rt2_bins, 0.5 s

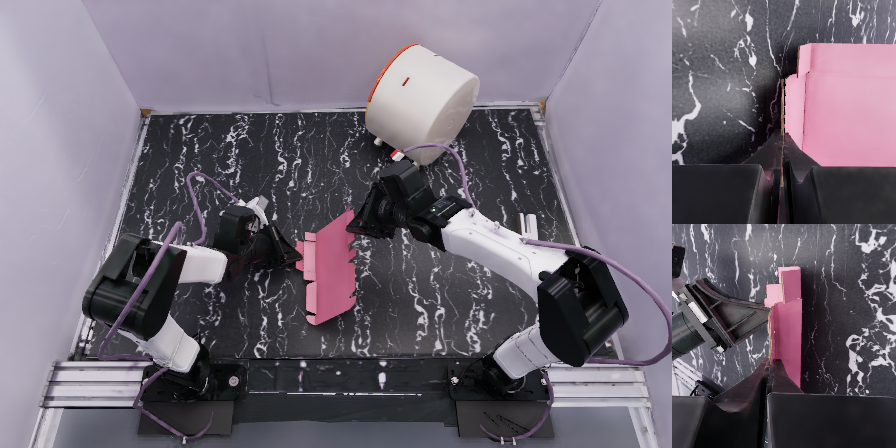R 288 -17 152, 50 55 -67, 0 -78 -63, 1. L 284 114 25, 51 -60 -62, 2 -71 71, 1. Camera -194 11 966, 51 1 -86, 0 -100 -1

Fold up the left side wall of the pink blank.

0 129 165 138 127 127 128 255 128 128 128 128 128 128 255
